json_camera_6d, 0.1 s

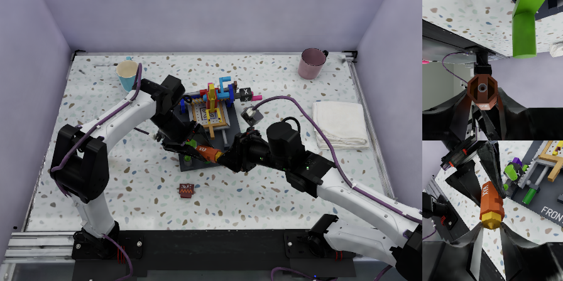R 33 43 842, -80 -20 56, 59 -30 75, 26. L -19 34 879, 57 63 52, 48 -77 42, 36. Camera 949, 0 -48 -88
{"right": {"position": [0.033, 0.043, 0.842], "rotation": [-0.020, -0.935, -0.354, 0.594, -0.296, 0.748], "gripper": 0.026}, "left": {"position": [-0.019, 0.034, 0.879], "rotation": [-0.669, -0.015, 0.743, 0.479, -0.773, 0.416], "gripper": 0.036}}

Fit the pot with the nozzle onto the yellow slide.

{"right": {"position": [0.032, 0.048, 0.849], "rotation": [0.116, -0.981, -0.157, 0.571, -0.063, 0.818], "gripper": 0.000}, "left": {"position": [-0.018, 0.034, 0.879], "rotation": [-0.669, -0.015, 0.743, 0.479, -0.773, 0.415], "gripper": 0.000}}
